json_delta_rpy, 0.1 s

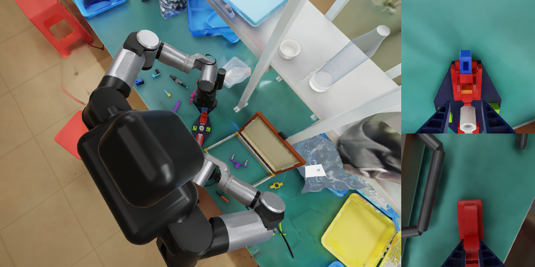R 150 -113 27, 6 -14 -99, -94 -35 0, 14. L 335 163 68, -14 -14 -98, 68 -73 1, 34. Camera 118 -109 1044, 13 19 -97, 81 -58 0

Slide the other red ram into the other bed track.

{"right": {"position": {"x": -0.3, "y": 5.7, "z": 4.5}, "rotation": {"roll": 0.9, "pitch": 0.5, "yaw": 0.1}, "grip": 0.00}, "left": {"grip": 0.32}}
